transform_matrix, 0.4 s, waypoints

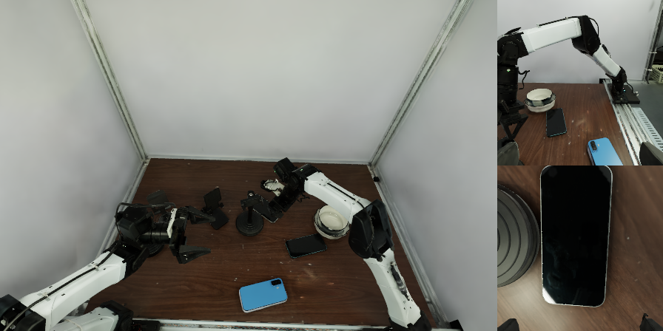R 428 -73 67, 15 23 -96, 80 -60 -2, 89. L 194 155 269, 1 -100 -1, -100 -1 2, 88. Camera -124 49 876, 69 0 -72, 3 -100 2
right matrix: 0.582 0.800 0.148 0.428 0.767 -0.600 0.226 -0.073 0.269 -0.018 -0.963 0.067; gripper: 0.089
left matrix: 0.017 -1.000 0.015 0.194 -0.006 -0.015 -1.000 0.155 1.000 0.016 -0.007 0.269; gripper: 0.088

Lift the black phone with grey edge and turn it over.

right matrix: 0.597 0.784 0.173 0.432 0.747 -0.621 0.239 -0.063 0.294 -0.013 -0.956 0.074
left matrix: 0.017 -1.000 0.014 0.194 -0.007 -0.015 -1.000 0.155 1.000 0.017 -0.007 0.269; gripper: 0.089
